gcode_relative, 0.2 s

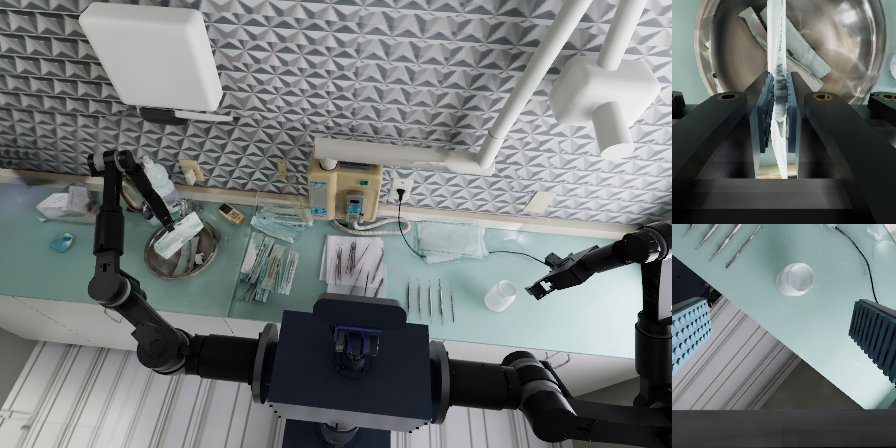R 292 -491 402, 27 -1 -96, 64 -74 19, 84. L 498 683 162, 0 0 -100, 64 77 1, 9. Camera -196 30 1298, 56 4 -83, 10 -100 2

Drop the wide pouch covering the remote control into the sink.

T2 G91 G1 X-1.3 Y4.1 Z1.5 A0.0 B0.0 C-0.8 S6.4
